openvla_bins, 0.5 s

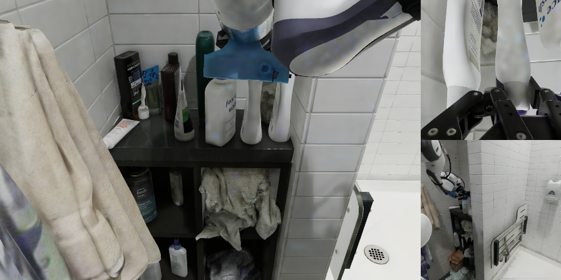R 95 -174 660, 22 12 97, -96 -14 23, 32. Camera 522, -1 -85 -53

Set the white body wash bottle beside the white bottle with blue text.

127 128 129 128 127 128 0
